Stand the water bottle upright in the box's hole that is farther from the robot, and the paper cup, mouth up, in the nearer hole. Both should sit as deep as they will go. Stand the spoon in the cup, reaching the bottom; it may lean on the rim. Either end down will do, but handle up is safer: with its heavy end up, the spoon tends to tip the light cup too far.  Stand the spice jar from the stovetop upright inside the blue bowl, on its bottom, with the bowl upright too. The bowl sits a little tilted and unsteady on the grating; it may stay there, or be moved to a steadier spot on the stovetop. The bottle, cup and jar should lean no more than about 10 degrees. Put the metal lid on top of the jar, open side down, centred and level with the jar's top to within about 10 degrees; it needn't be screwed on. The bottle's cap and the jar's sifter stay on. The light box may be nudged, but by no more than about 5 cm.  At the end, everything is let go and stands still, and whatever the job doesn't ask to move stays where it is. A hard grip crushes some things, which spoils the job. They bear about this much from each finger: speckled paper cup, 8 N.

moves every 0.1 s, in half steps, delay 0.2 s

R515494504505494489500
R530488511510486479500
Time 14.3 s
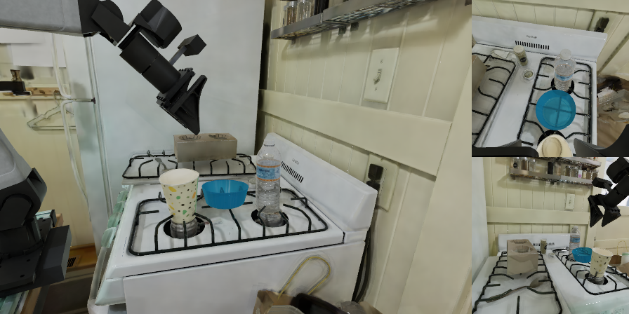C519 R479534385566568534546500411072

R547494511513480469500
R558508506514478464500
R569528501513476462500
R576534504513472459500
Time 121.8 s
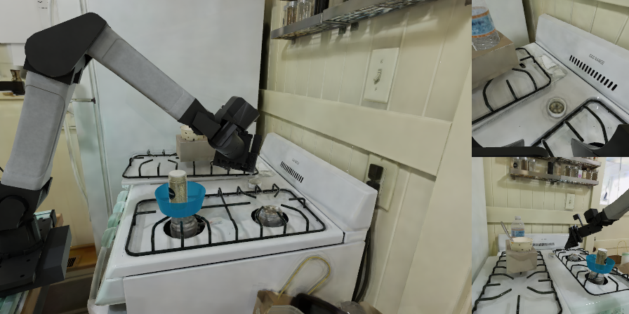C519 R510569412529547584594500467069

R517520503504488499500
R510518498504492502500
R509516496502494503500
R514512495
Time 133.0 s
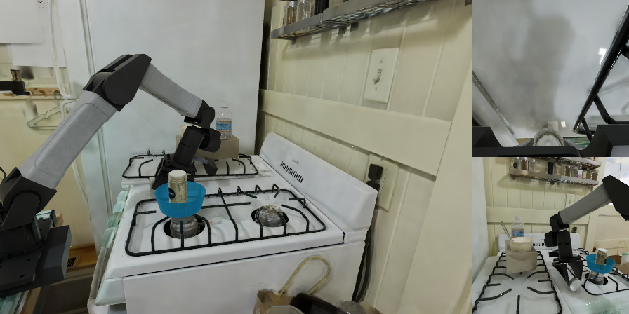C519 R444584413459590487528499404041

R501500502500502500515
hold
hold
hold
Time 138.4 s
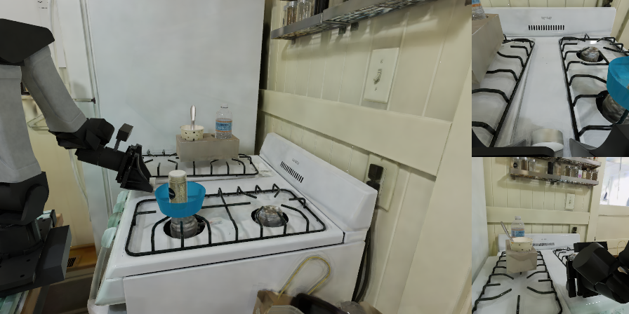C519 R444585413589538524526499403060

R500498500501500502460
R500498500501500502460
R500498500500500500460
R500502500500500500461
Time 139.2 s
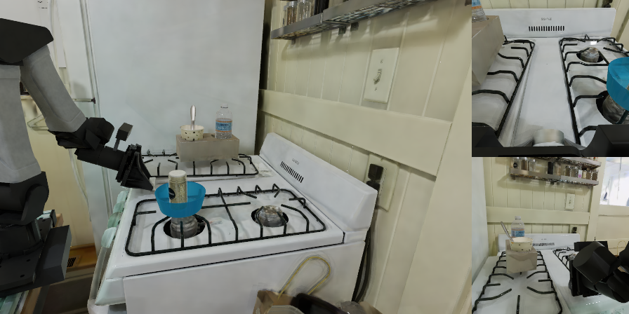C519 R444584413589538524526500403040

R495478475500522529490
R493458476505530538490
R494444477510536542490
R493442473507538546490
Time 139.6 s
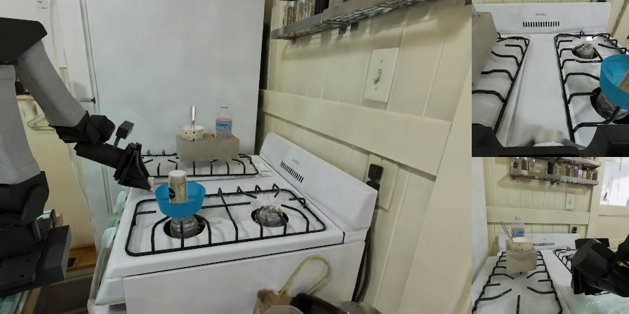C519 R443582411588544519520501402040

R490446468506538547490
R487448467505538550490
R488454469505538550490
R490462471505536550490
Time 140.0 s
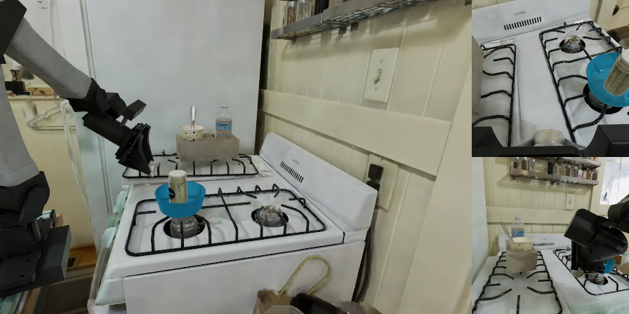C519 R444568412580560507499513401040

R496470469505536550490
R500478468508534550490
R506486467508534550490
R512492465510534549490
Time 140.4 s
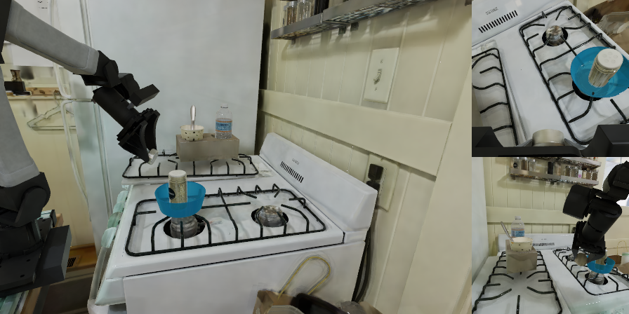C519 R447559409567574498477518404040

R514496464511532551490
R517496464513532550490
R517496464513530550490
R515492465513528550490
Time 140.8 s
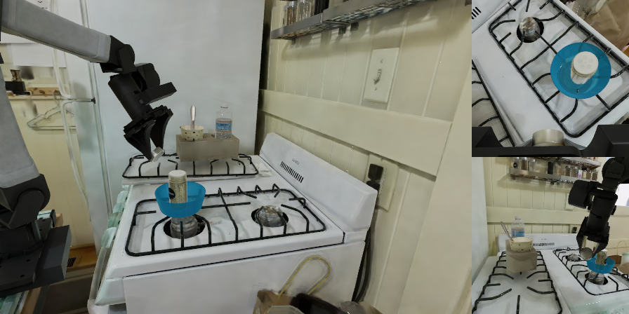C519 R451557403552585492458517411040

R516492467513528550490
R516490467514528549490
R517490471514526544490
R513490476513522540490
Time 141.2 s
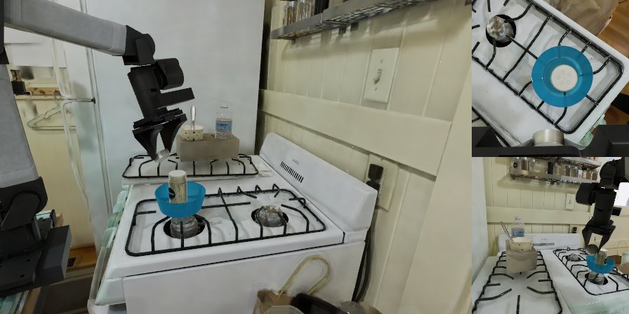C519 R459554395529595490436512424040

R507492483511518534490
R500496493510510525490
R502500496506510520490
R506502498507510517490
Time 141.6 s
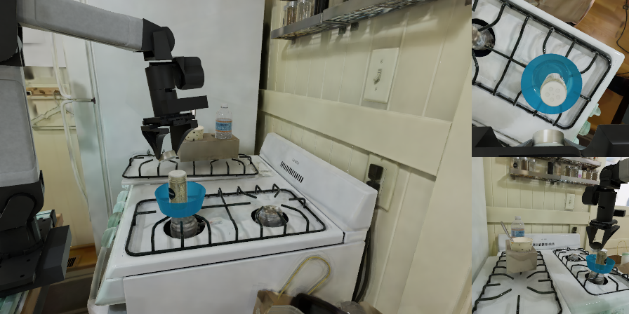C519 R462553390514599493426505433040

R513504498506514515490
R517506496507514514490
R512504499505510511490
R509506503504510509490
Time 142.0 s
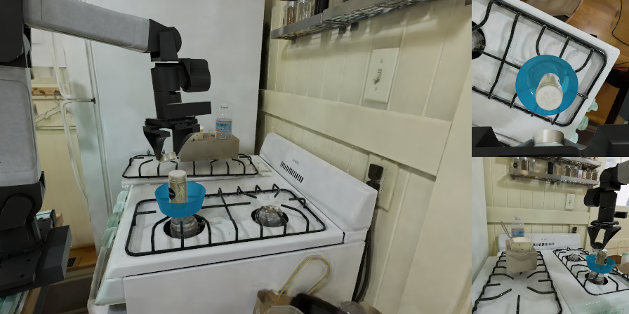C519 R463554389508599494423502437040

R509510503504508509490
R509510503503510508490
R509508503503508508490
R508506504503506505490
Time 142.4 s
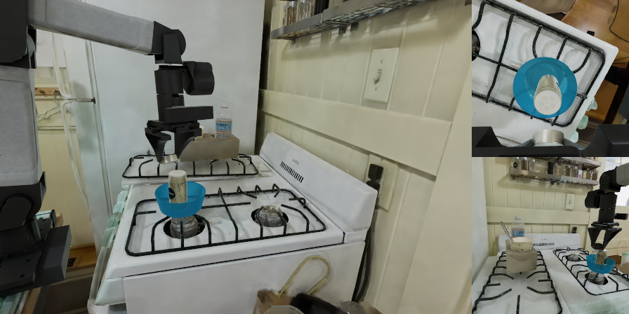C519 R464554389505600494421501438040

R506504505503506505490
R508504504502506503490
R508504504502506503490
R508504504502504503490
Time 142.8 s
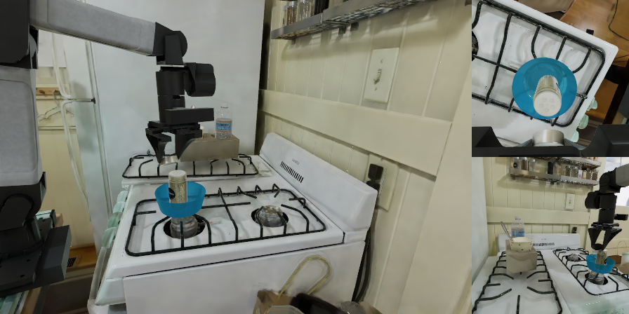C519 R464555388504600495421500439040

R505500504
R505498504
R501496502
hold
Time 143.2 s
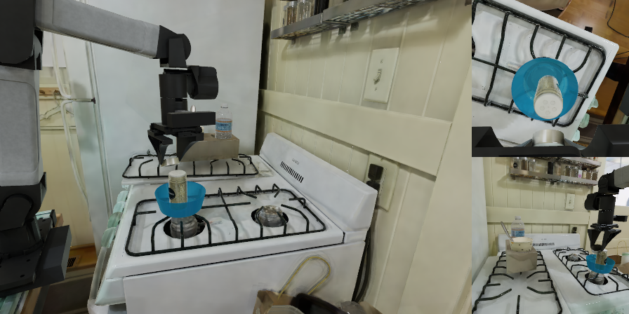C519 R465556389502600495419499441040

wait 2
R505504494498504501490
R514508488498506501490
R518508477498510501490
R519508475498512501490
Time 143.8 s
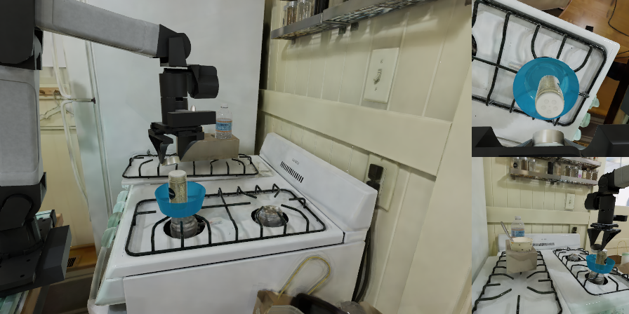C519 R465555389502600496419499442040

R514504481498508501490
R511504485498506501490
R510502486498506501490
R510502483500506500490
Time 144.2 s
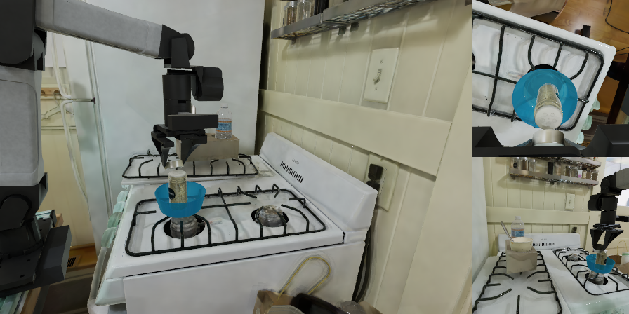C519 R468556385501600495415499447040

R505502487
R504502488500504500490
R504502488500504500490
R505502489
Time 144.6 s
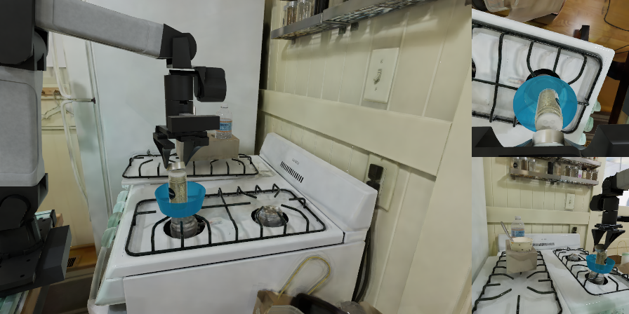C519 R469556383501600495414499450040

R503502491498504501490
R502502492
R501502494
R499502496
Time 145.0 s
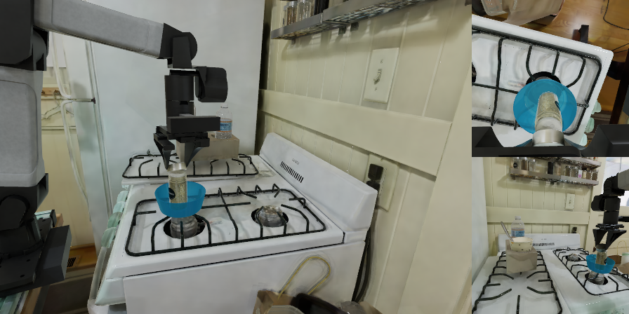C519 R470556381501600495412499452040

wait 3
R501504497502500503490
R501506497506500505490
R501506497513500508490
R499504498520498511490
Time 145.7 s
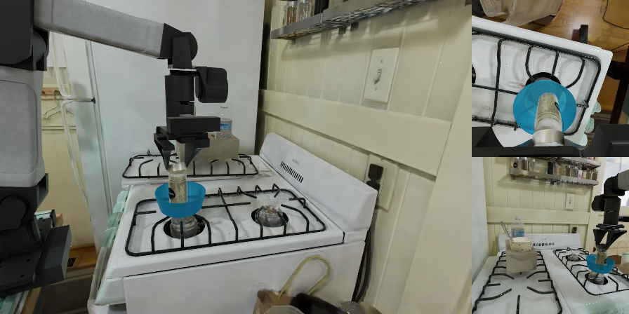C519 R471556381500600496412498453040

R498504501524496513490
R497504502525494515490
R495506503526494513490
R495504503526494513490
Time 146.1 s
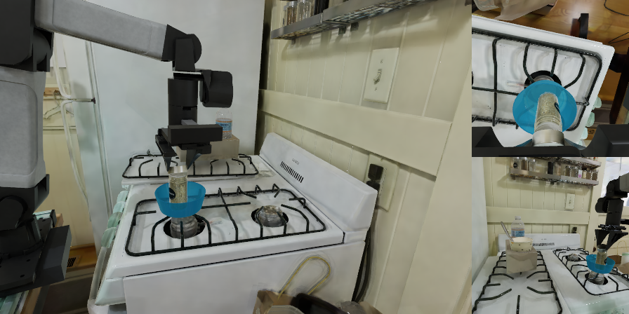C519 R471557380494600505411497455040

R495502503528494512490
R494504502526494513490
R495504503525494512490
R494504502524494513490
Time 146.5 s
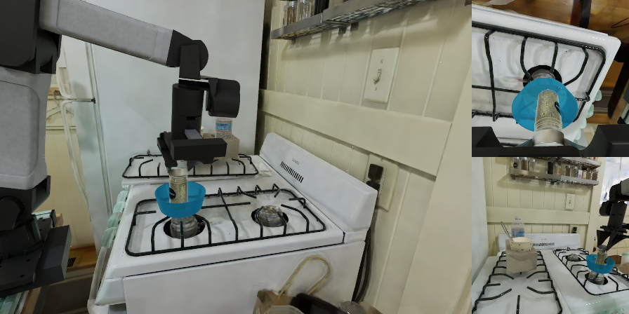C519 R472557379488598518410497456040

R495504503521494510490
R497502502519494506490
R497502502515494504490
R498502501511496502490
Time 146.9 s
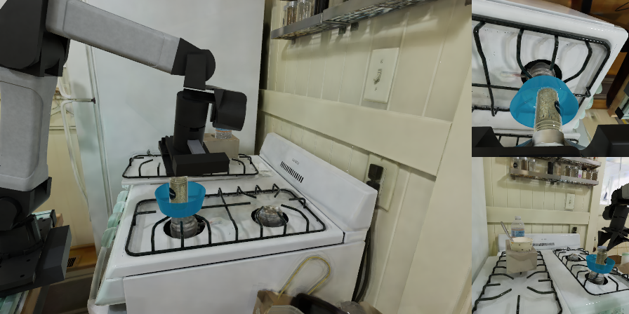C519 R472558379482594528410496456040

R497502502507496503490
R496502501506496501490
R496502501
R496502501
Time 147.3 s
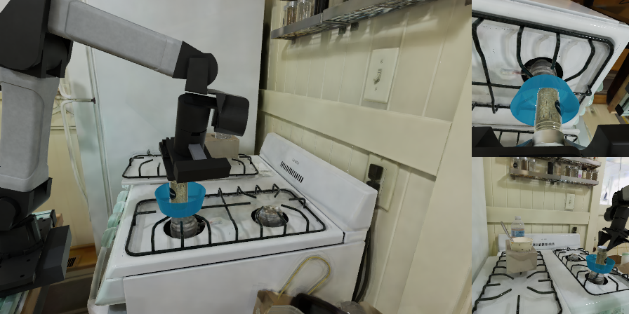C519 R472558379481593531411497455040

R496502501
R496504501
R497504499
R497504499
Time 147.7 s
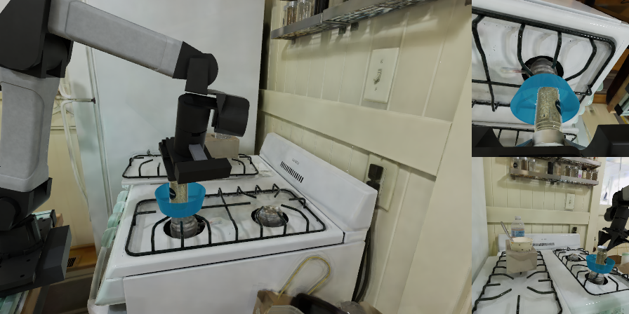C519 R472557379481593532411498454040

R497504499
hold
hold
hold
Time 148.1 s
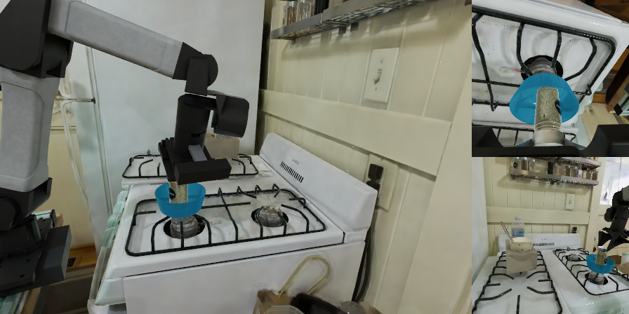C519 R472558379480593532411498454040

hold
R502502499497500499525
R502500499499500498525
R502500499497500499524
R502500499497500499506
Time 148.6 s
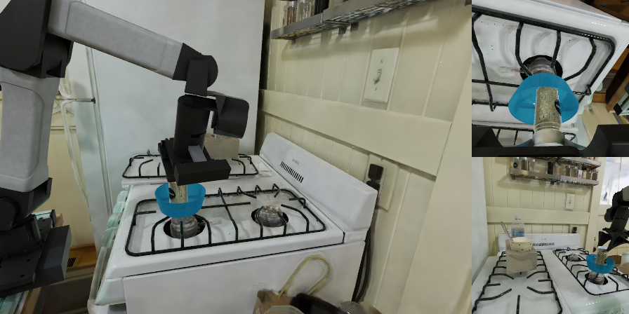C519 R472558379480592532411497454058

hold
hold
hold
hold
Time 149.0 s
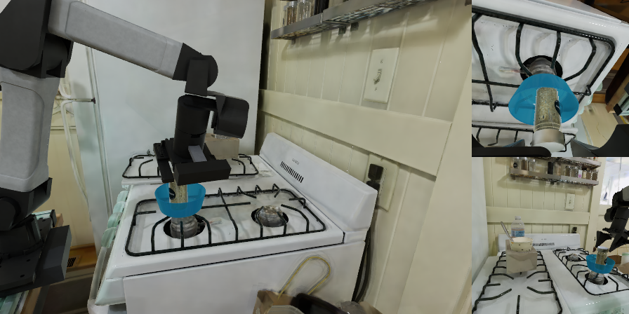C519 R472558379480593532412497453063

R502482499497502495500
R502462496493504490500
R505442497492504478500
R508422497492504467500
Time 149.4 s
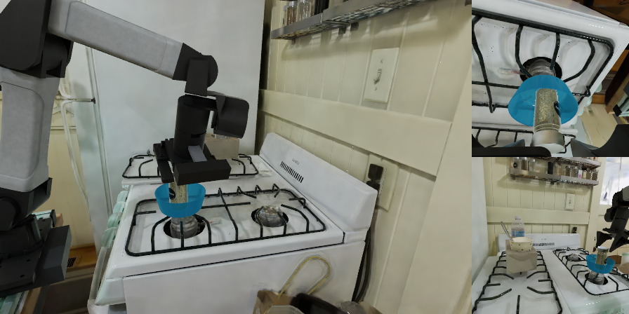C519 R472558378481593531411497454063

R504414499492502457500
R505414504490502451500
R501430504494500460500
R499448506496500469500
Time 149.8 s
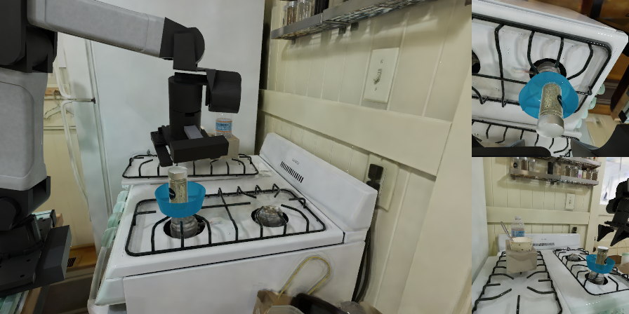C519 R472548377496596526411509455063

R502468503499502481500
R504480502499502488500
R502484503502500492500
R501484504502500492500
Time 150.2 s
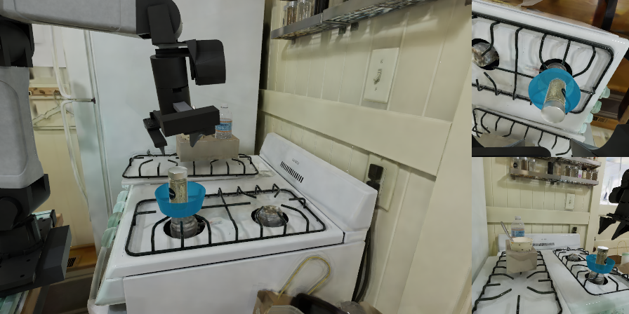C519 R472544378506597524413516454063

R501484504502500492500
R501484504502500492500
R501484504503500493500
R499486503
R499492503
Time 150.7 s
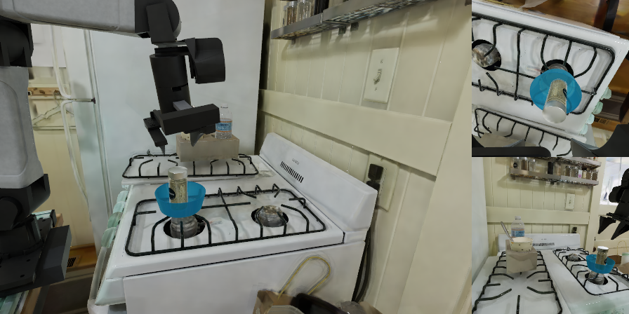C519 R472543378508597524413518454063

R501496502
hold
hold
hold
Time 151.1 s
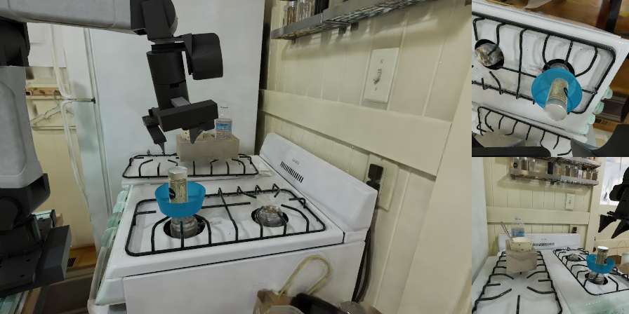C519 R472542378509597524413520454063

hold
hold
hold
hold
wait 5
